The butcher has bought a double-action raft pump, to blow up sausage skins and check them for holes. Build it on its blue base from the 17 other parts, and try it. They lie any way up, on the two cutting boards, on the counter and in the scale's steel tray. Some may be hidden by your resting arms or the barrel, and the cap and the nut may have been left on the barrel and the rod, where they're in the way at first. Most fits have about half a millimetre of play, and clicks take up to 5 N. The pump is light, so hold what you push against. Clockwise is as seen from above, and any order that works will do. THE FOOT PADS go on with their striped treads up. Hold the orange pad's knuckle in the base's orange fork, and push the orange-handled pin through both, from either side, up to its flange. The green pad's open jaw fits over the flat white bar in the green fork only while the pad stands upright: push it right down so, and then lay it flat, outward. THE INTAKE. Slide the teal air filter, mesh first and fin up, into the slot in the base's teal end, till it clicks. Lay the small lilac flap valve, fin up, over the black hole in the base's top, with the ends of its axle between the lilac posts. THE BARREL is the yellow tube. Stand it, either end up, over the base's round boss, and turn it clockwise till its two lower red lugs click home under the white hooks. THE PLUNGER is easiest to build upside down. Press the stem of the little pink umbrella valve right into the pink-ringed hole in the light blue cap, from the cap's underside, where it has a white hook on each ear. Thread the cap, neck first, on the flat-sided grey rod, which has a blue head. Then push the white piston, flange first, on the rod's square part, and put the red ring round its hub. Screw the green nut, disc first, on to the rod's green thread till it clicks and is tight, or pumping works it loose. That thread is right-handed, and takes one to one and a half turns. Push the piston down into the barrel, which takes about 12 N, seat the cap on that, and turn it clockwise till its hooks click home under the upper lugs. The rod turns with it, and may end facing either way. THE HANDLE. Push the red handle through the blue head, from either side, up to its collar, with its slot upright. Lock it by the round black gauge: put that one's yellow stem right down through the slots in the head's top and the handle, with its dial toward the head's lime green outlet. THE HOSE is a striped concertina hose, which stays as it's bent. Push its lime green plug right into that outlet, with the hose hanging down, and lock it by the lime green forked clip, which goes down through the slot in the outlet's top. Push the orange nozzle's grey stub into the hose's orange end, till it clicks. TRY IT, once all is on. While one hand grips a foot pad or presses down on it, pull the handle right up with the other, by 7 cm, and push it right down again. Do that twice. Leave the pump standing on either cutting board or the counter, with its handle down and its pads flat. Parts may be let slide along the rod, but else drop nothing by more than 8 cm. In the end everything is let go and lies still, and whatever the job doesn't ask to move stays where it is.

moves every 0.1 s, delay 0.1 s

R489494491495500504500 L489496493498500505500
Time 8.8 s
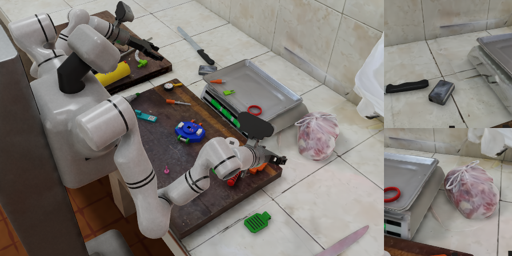C542 R561706457550561562578499437062e481690397 L472703587576560526530503405062e384688535

R478488483490500508500 L479491486496499511500
R485486485491499504500 L483489491498500509500
R485487485491499504500 L483489491499501509500
R478486481489501508500 L477490487496500511500
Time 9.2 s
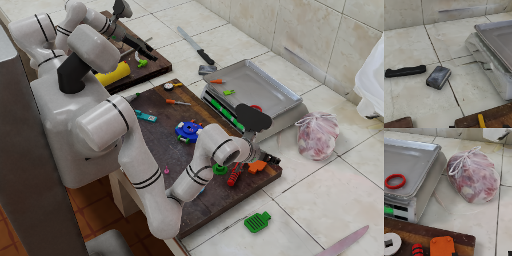C542 R555703453545569556578500437062e487686394 L466701583569568524531502405062e384684540

R481484483490500506500 L480488488498501510500
R482484483490499505500 L479488489498501511500
R477484480488499508500e530461481 L476488486497500512500
R481485483489499506500e525460478 L480488490498500510500e488466526
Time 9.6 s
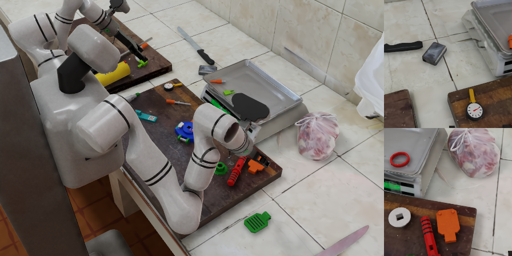C542 R544697445535583544576503436062e499675390 L456698576556581518532499405062e384675552

R483485479489499505500 L480488490498501510500e485462525
R478484478488500507500 L473488489497500513500
R482485482490500506500 L477489491498500511500
R483486482490499506500 L480489489498500511500e495464516
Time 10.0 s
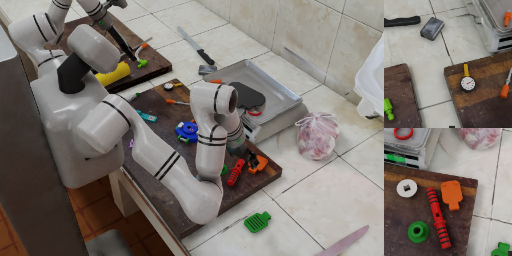C542 R535692438525592532576501435062e509660384 L447693571543589514532499405062e381661561

R481487482490500507500e509456485 L479490488497499511500e491461514
R484486483490500506500e506459487 L480489492498500510500
R491490488494500503500 L487492496499500506500
R497495495 L490494495499500505500e490476504
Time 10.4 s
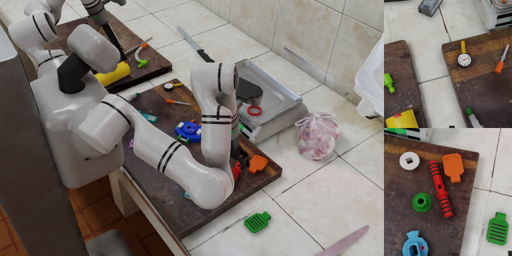C542 R528688432516597520576501435062e512646380 L440690566531594511533500406062e381650566

R499499498e495486489 L489495493498500505500e486473503
Re493483485 L488494496499499505500
R501499497 L490495497499499504500
L493496497499500504500e491479500
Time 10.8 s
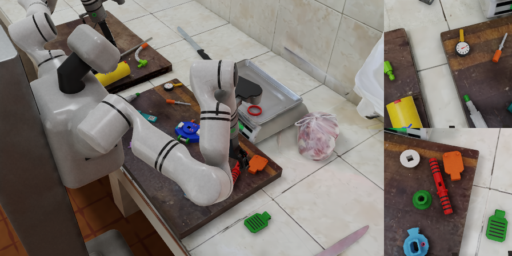C542 R527686431515597519576501435062e510640376 L436688564524597508533500406062e377641567

Re495486490 L494497497499500503500e487475499
Re492481486 L493496499500499503500
R501500498 L493497498499499503500
L495497497499500503500e492480497
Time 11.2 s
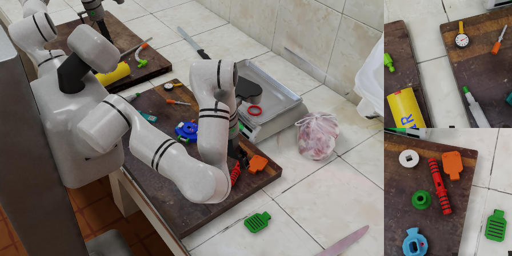C542 R528686431516597519576500435062e509637373 L433687562520598507533500406062e374634567

Re494486492 L497499499e492483497
Re494486492 L498499502
hold
hold
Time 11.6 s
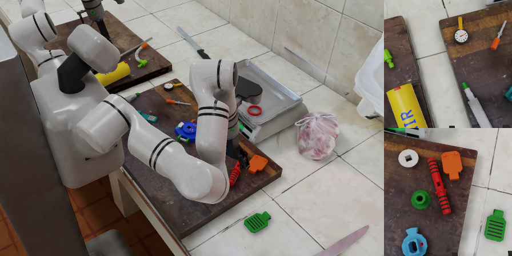C542 R528686431516597519576500435062e508634372 L432686562518598506533500406062e373630566

hold
hold
hold
hold
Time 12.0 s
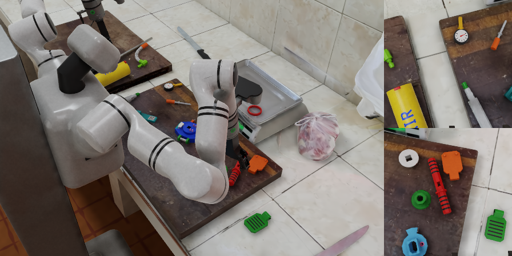C542 R528686431516597519576500435062e507634371 L432687562518598506533500406062e373630566

hold
hold
R500500501500492501500 L502500500499507499500
R501501502500485502500 L505500501498515499500
R502501503501484503500 L506501500497517499500e497499499
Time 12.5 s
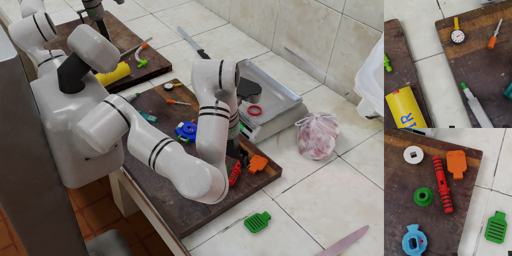C542 R528686431514597520582500443062e507634371 L433687562519598504525500403062e372631566

R502501504501483502500e498497497 L507502499497518498500e497496499
R501502505502483502500e497495496 L506501500497517498500
R502501503502483502500 L506501500497517498500
R502501503502483502500 L507501499497518497500
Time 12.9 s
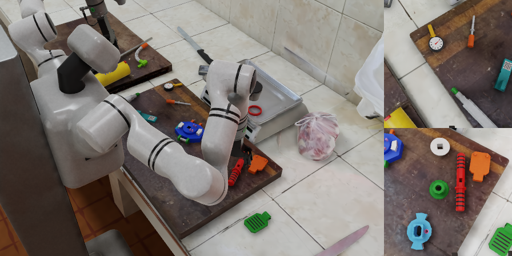C542 R528687432505597524594503467062e507634371 L435687562521598496498496400062e372631566

R502501504503483502500 L507501500497518497500e501500501
R501501504504483501500 L507502500497517497500e501498500
R501501504504483501500e500499501 L508500501498517496500
R501501504504483501500e501497501 L508500499498517495500
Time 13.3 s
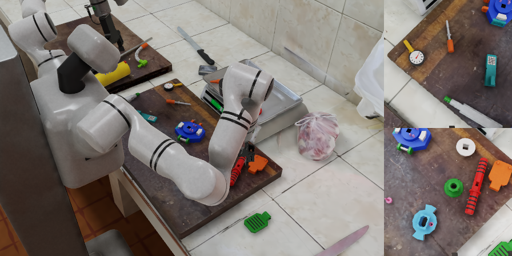C542 R529688433498596527599505490062e508636372 L437688562522597488475493404062e373632566

R503500504504484501500 L507501498498517495500
R503501505505484501500 L507501499498518495500
R502501505505483501500 L507501500497518494500e505500502
R501501504505483500500 L508501500497517494500e503498501
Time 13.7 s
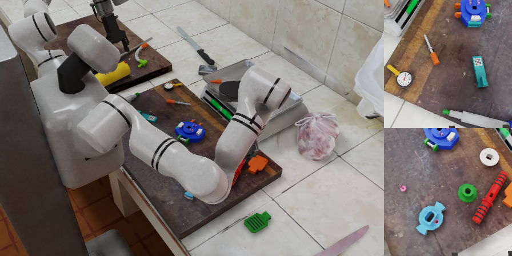C542 R530688435489594532598505520062e509636374 L440688562524594478446494416062e376634567

R501501504506484500500e502498503 L507500500498516494500
R501502504506484500500e502497502 L508499499499517493500
R503500504507484500500 L507500498498517493500
R502499503504491500500 L505501499499509496500
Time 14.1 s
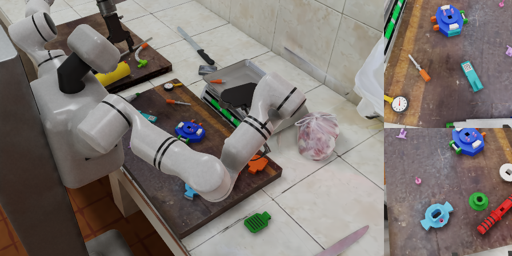C542 R530689436481592535589501545062e510636375 L442689563526592470426499433062e378635568

L503500499
hold
hold
hold
R496508513501498501500 L503511491502497504461
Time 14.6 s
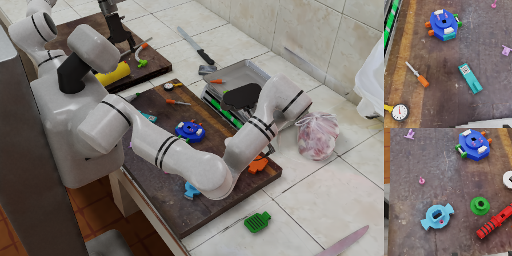C542 R530689437479591537587500549062e511637377 L443689563527591468423500436062e380636568

R493515525502497502500 L504522482504492508461
R493513523502497502500 L503520483503495506473
R493513524502497501500 L503518485503496505492
R492516528502496501500 L503521485505493507500
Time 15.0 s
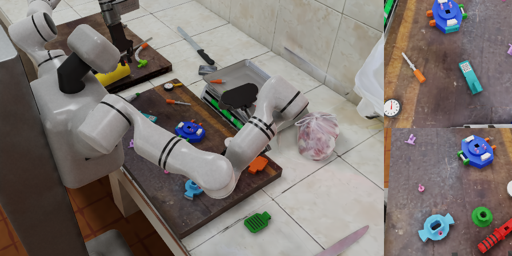C542 R528693444476590537585501552062e513641380 L444696557521594474430496428024e381638568

R490519532503495502500 L504523480505494507500
R491518532503496502500 L505522480505494507500
R491518532503496502500 L506522481505493507500
R491518532503496502500 L507522481506494506500
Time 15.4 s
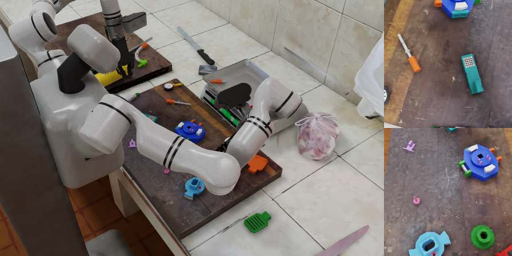C542 R525701456472588539582501557062e515647387 L445705551513598483441494419024e385640569

R491519532503496502500 L507522480506494506500
R490518532503496502500 L507522479506494505500
R490518532502496503500 L507521480506494505500
R490518533503496503500 L506520480505494505500
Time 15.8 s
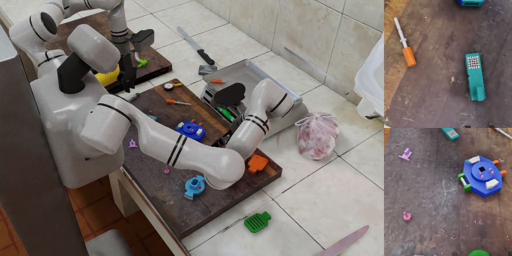C542 R521709468467586540579502562062e517653396 L447715544505600493453496412024e396644569

R491518533503496502500 L506519481505495505500
R490518532503496502500 L505519482505495505500
R490518532503497502500 L504511488503498502500
R491517529503497502500 L503503494
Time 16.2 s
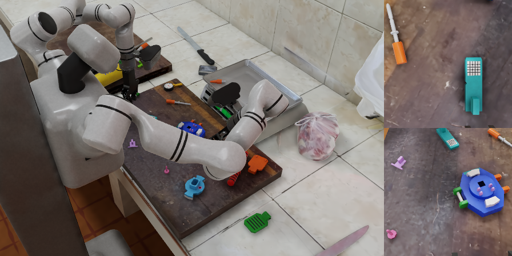C542 R518716481463583541575501566062e517657406 L448722537498600501462500408024e407648567

R492515525502497502500
R494512521
R495509517501498501500
R496507513
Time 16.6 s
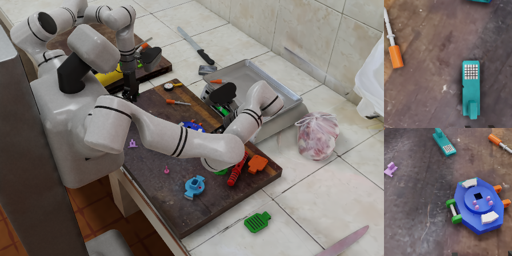C542 R515722490459581542573501569062e517660414 L449723536499600501461500408024e408649566

R497506510501499501500
R497505509
R498504507
R498504507501499500500
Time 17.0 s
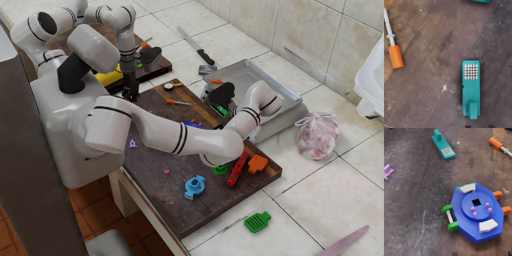C542 R514724494458580542572501570062e516660418 L449723536499600501461500408024e408649566

R499504506
R498504506
R499503505
R500502503
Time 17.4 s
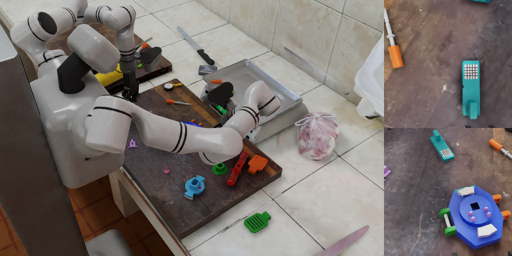C542 R513725496457580542571501570062e516661420 L449723536499600501461500408024e408649566

hold
hold
hold
R490498511504500503500 L501503500497500494500
R480496522506500506500 L502507499494500487500
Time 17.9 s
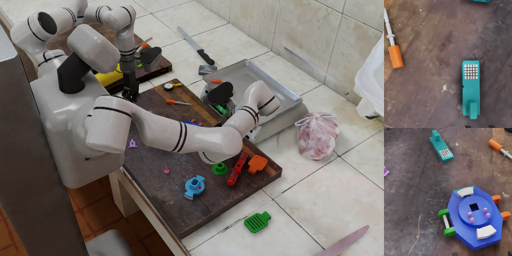C542 R513725497457580542571501570062e516661420 L449723536499600501461500408024e408649566

R483497516504500505500 L498506501496498491500
R485498514504500504500 L497506502497498492500
R485498516504500504500 L503505500496499489500
R483499516504500504500 L499507501495498490500
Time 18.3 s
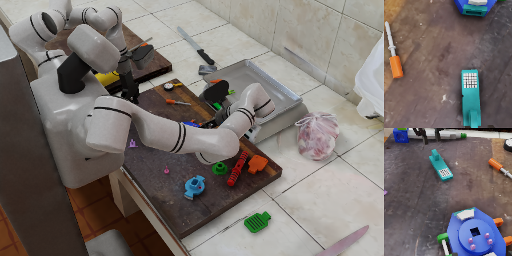C542 R506725504452574548571500570062e514664422 L450725536516599494460501408024e393653566

R491499509503500502500 L498504501497499495500
R494502506 L499507501
R495505506 L503509500500500498500
R494506506 L503511498
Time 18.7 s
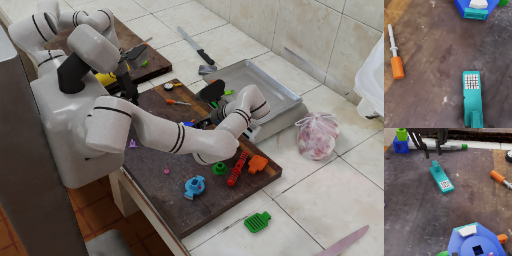C542 R503725508450571550571500571062e512666424 L450727536522597491461501408024e384655564

R495506504 L502509498499499499500
R497504503 L502506499
R497503503 L501506500
R497504503 L501507500
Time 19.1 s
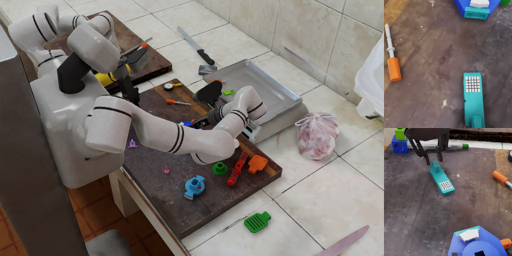C542 R501727510450571550571500571062e511667425 L451731535524597491461501408024e383658563

R496505503 L501507499
R497505503 L501506500
R499503502500500501474 L501504500499500500476
R500501500500500501474 L501502500500500500476
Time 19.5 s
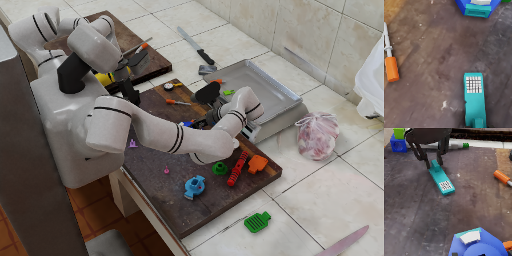C542 R500729511450571550571500571058e511668426 L451733535524597491461501408018e383659562

R500499500500500501483 L500501500500499500488
R500499500500500500486 L499501500500500500491
R500499500500500500486 L499501500500500500491
R500499501500500500486 L499500500500500500492
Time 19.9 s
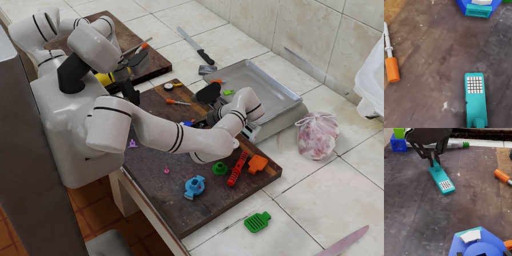C542 R500729511450571550571500571051e511667426 L452733535524597491461501408009e383659562

hold
hold
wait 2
R501497501500499500490 L500487500
R502495502500497500490 L501473500
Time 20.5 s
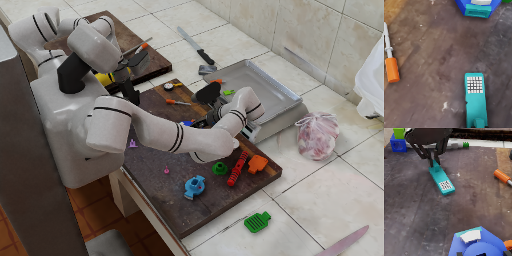C542 R500729511450571550570501571051e511667427 L451732535524597490461500408009e384659563

R505497504500495500490 L517480495
R506499504500494500490 L528496490501502500492
R503500504500496500490 L527502488500503499492
R500500503 L525503489
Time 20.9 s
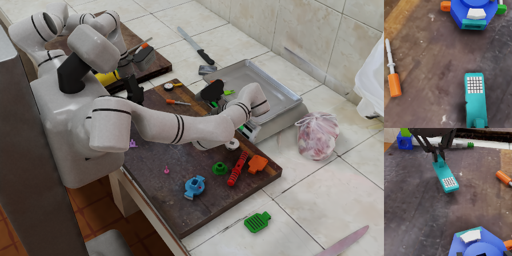C542 R502728512447571546565500576051e512662434 L457728532523597490461500408009e392658564

R499502501 L521506490499501500492
R500502500 L520505491
R500502500 L517504493
L512502495500501499492
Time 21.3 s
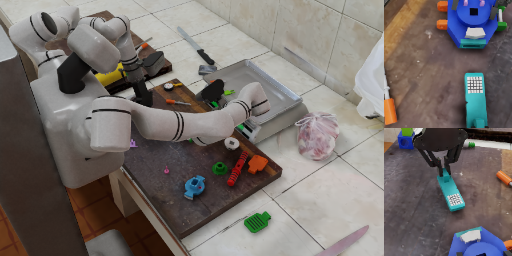C542 R502729512446571546565500576051e511661436 L465730529523597489460499408009e400660563

L509501496
L508502497
L509502497
L509501497
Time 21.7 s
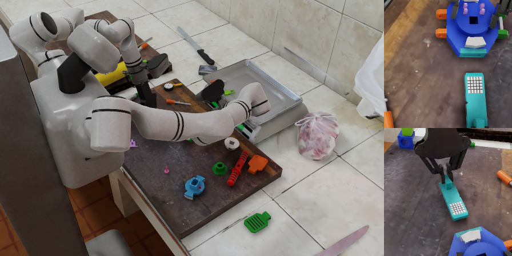C542 R502729512446571546565500576051e511661436 L467731528523597489459500409009e403661562

L508501497500501500492
L508501497
L507501497
L505500498
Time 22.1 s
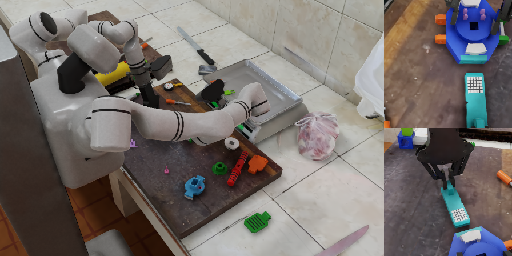C542 R502729512446571546565500576051e511661436 L470732526523597489458499409009e406661562

L503500499
hold
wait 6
L502499500500501500492
L504498501
